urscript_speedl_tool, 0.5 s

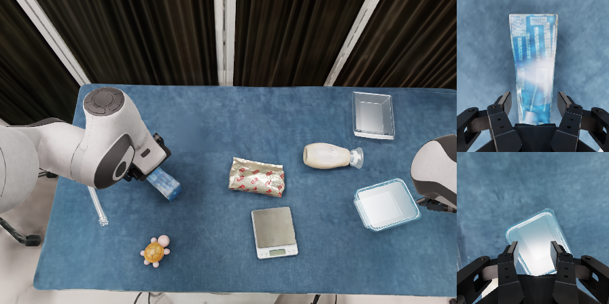R 443 704 198, 0 100 0, -17 0 -99, 42. L -217 811 294, 0 100 -1, -68 -1 -74, 60. Camera 856, 0 92 38, 100 0 0

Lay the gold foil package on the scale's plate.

speedl(in_tool([0.000, -0.001, 0.000, 0.00, 0.00, 0.00]), a=5) # right
rq_move(129) # right
speedl(in_tool([0.004, 0.005, -0.103, 0.00, -0.01, -0.01]), a=5) # left
rq_move(39) # left
